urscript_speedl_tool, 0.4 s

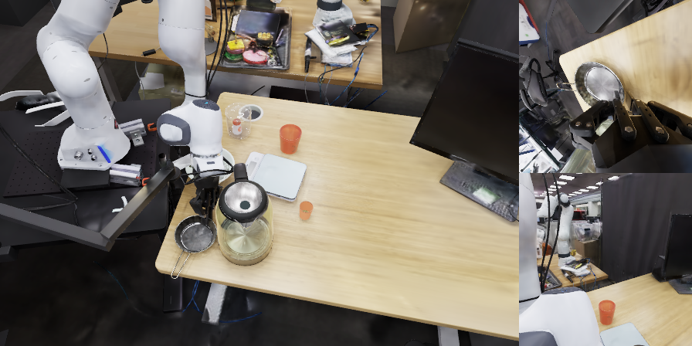R -150 949 556, -5 87 -49, 45 45 77, 19. Camera 974, 0 79 61, 100 -1 0

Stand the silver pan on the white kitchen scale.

speedl(in_tool([0.000, 0.001, 0.000, 0.00, 0.00, 0.00]), a=5)
rq_move(199)
